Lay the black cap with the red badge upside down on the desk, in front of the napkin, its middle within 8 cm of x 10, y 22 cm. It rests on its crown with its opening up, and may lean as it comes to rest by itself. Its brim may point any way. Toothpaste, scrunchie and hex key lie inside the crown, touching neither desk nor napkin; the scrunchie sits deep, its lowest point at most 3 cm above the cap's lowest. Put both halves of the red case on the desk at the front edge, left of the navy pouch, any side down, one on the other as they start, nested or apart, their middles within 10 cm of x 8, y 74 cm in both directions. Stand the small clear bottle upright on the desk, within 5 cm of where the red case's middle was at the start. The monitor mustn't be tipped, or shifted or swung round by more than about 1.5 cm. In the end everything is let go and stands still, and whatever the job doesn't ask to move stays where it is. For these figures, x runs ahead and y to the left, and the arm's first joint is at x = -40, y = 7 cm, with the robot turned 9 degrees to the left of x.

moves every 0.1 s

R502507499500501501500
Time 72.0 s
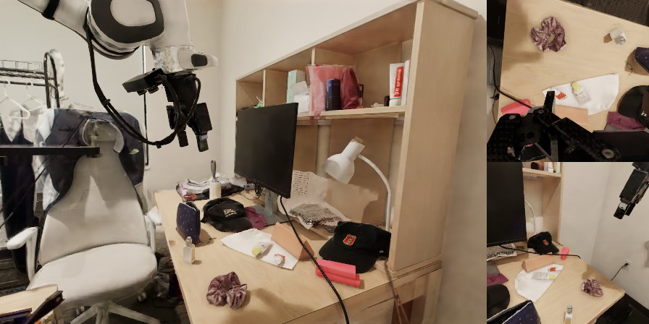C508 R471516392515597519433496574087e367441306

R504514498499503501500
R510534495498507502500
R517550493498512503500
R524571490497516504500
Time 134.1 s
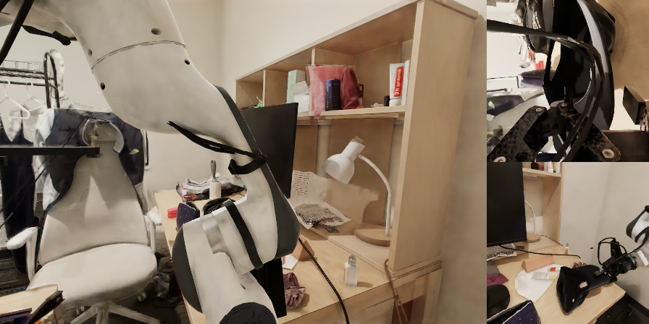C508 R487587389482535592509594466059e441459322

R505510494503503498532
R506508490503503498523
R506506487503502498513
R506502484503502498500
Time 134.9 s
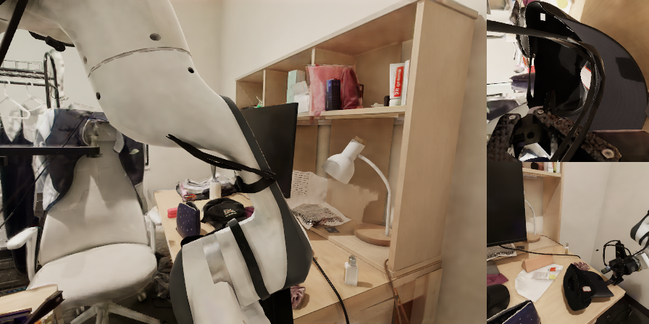C508 R491591379486537592508593464087e443462319

R498492496505499499500
R497492501504499499500
R496493503504499499500
R496493503504499499500
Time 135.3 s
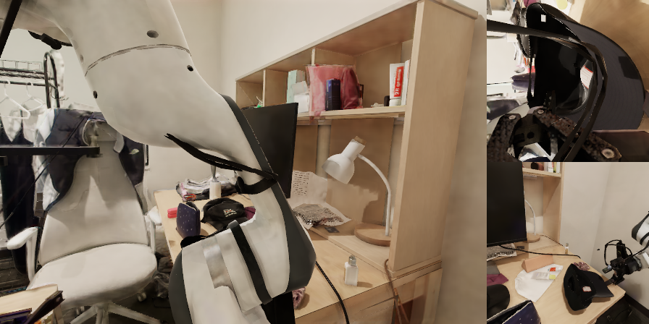C508 R491591378486536592508593465087e444462318

R496493503504499499500
R497494502504499499500
R498496501
R499498500
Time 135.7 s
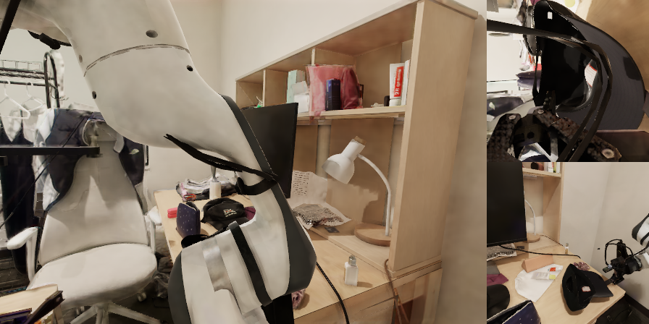C508 R490590379485533593509594468087e444462318

hold
hold
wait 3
R501500494
R502501488
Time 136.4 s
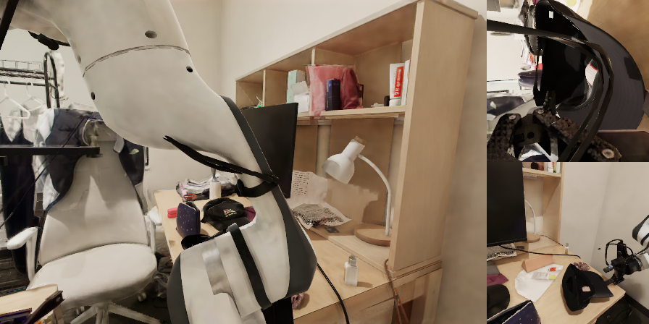C508 R490590378485533593510594469087e444462317

R504494482
R505487479
R504469483
R503451489
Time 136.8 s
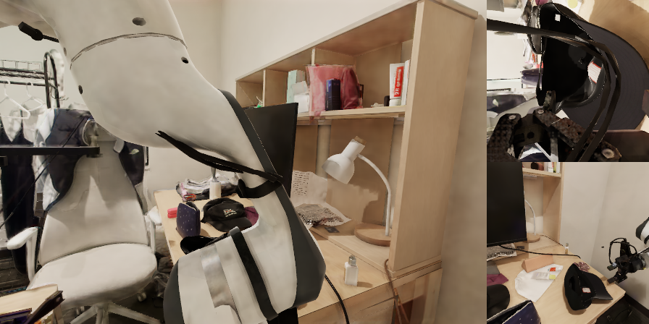C508 R492586373485531594510595470087e442461315

R500439500
R496433509497501501500
R490444521494496494500
R484457531491491486500
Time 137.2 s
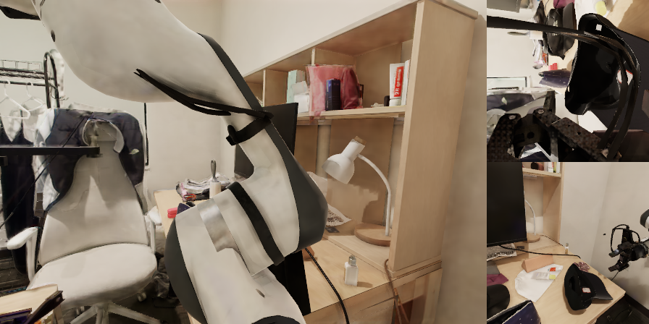C508 R493570376484531594515594471087e433453317

R481475546487482473491
R480490555483475461491
R480500563481470453485
R480503566481468449493
